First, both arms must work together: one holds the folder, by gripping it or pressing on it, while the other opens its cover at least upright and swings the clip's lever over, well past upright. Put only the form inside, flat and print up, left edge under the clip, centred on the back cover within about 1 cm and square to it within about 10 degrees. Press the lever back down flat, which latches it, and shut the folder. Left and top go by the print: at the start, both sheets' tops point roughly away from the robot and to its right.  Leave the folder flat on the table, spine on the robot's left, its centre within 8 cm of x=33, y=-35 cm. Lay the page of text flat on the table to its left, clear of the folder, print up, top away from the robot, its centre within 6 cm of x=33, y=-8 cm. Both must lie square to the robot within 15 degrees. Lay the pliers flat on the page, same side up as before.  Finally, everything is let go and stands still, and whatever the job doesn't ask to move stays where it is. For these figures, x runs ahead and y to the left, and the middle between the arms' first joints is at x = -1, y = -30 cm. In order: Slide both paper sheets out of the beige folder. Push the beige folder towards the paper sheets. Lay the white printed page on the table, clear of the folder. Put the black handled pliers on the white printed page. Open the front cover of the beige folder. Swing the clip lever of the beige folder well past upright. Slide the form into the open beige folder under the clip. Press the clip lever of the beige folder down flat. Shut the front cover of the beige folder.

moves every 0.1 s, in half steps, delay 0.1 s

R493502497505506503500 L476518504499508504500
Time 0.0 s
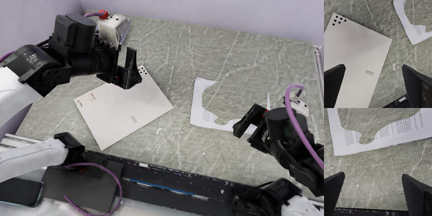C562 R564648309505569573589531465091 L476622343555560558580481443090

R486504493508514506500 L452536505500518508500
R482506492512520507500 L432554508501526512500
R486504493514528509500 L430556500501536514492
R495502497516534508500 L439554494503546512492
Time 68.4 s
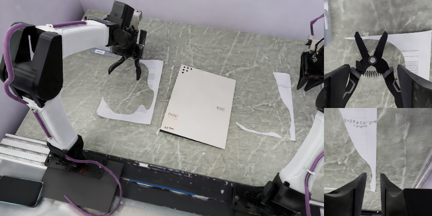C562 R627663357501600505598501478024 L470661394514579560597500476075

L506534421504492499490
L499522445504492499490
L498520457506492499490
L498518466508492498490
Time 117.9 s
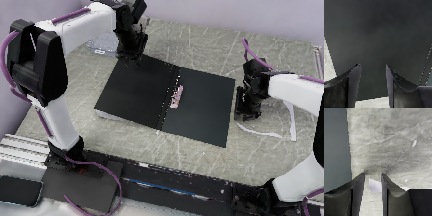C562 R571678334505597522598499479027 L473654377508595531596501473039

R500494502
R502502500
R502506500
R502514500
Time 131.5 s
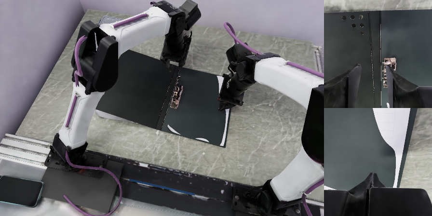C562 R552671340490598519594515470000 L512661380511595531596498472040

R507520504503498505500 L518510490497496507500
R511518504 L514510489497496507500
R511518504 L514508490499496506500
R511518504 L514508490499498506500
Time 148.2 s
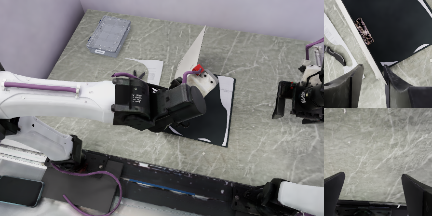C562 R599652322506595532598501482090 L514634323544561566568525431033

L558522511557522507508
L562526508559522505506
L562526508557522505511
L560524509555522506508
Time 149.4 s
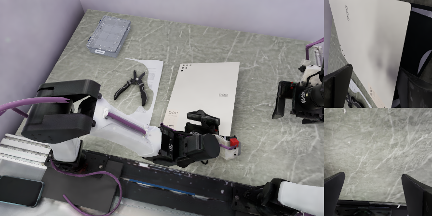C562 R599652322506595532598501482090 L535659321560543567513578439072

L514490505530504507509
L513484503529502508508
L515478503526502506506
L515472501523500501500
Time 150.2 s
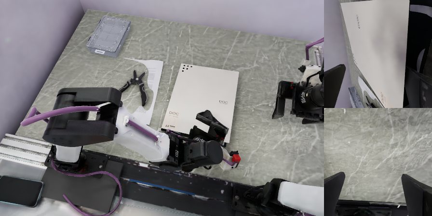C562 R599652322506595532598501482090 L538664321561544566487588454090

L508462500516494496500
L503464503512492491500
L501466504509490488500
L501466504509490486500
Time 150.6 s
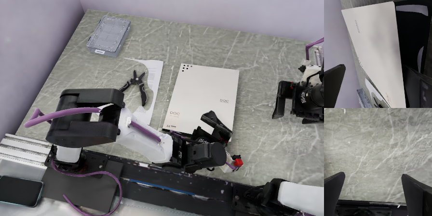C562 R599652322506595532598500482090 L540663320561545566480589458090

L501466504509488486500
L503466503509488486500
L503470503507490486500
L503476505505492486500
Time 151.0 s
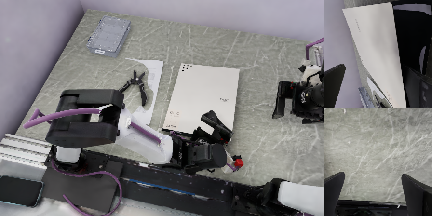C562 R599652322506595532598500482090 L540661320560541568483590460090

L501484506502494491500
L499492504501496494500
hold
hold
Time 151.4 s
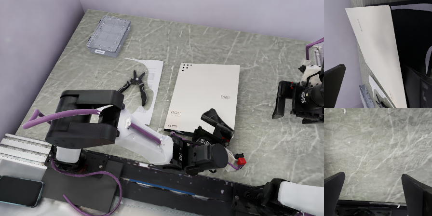C562 R599652322506595532598500482090 L540659320560538570488591461090

hold
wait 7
L500516492499498502500
L501530487499496502500
L499536478499494502500
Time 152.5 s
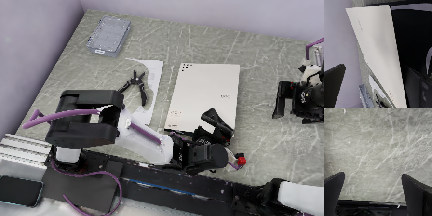C562 R599652322506595532598500482090 L540659320560537571489591461090

L497540470500494502500
L493528463500494502500
L488516460
L477498462
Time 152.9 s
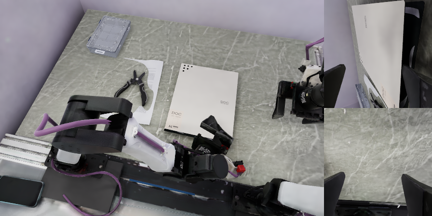C562 R599652322506595532598500482090 L540664314560538571489591460090

L467490465500494502500
L444456489493492506500
L424420510485492508500
L406390530480490509500
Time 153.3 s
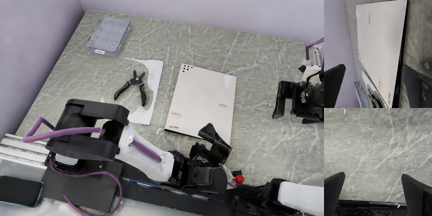C562 R599652322506595532598500482090 L536659309559540570489590459090

L396390537475492514500
L415450532480494521500
L441504520488498527500
L470534505491500525500
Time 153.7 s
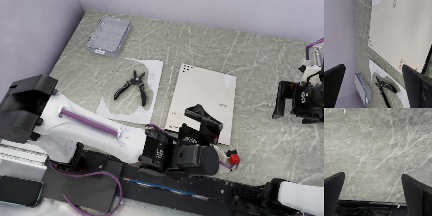C562 R599652322506595532598500482090 L525640314557544569494586450090

L484536500494502520500
L490526502495502514500
L494522501496500511500
L497518503498500509500
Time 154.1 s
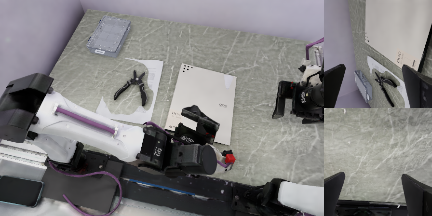C562 R599652322506595532598500482090 L524643313555548568488585449090

L497512503
hold
L502494501
L504494501
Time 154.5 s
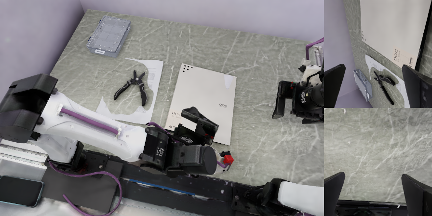C562 R599652322506595532598500482090 L523646314553551567485584448090

L504494501
L502494501
L502496500
L502496500
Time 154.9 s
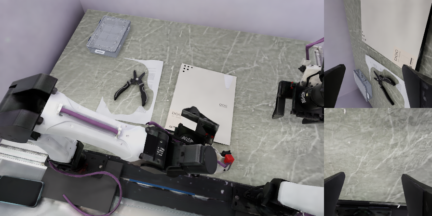C562 R599652322506595532598500482090 L523645314553551568485584448090

L502496500
L502496500
hold
hold
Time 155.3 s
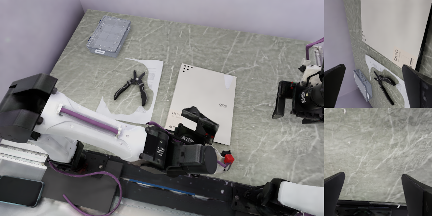C562 R599652322506595532598500482090 L523645314553551568485584448090

hold
hold
hold
hold
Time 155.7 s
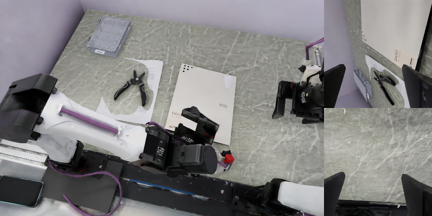C562 R599652322506595532598500482090 L523645314553551567485584448090

hold
hold
hold
hold
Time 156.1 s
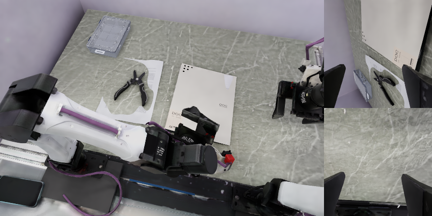C562 R599652322506595532598500482090 L523645314554551567486584448090

done
